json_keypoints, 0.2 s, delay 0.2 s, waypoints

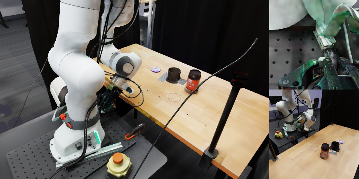R 111 112 15, -71 0 -70, -1 100 1, 10. Camera -192 -560 674, 50 64 -58, 78 -62 0
{"arm": {"points": [196.6, 112.3, 99.2, 111.1, 97.3, 15.0, 110.8, 127.4, 15.4]}}

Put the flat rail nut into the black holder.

{"arm": {"points": [250.3, 111.2, 159.2, 165.5, 101.2, 74.3, 165.4, 121.2, 74.4]}}
